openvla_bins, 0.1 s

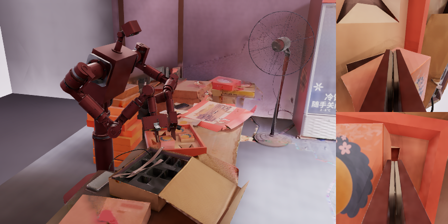R -59 160 1752, 16 99 -3, -94 14 -31, 0. L 33 153 1792, 10 91 -39, 13 -40 -90, 0. Camera 846, 0 -94 -34

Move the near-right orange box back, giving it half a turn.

129 128 127 128 121 126 0 128 127 129 128 128 128 0
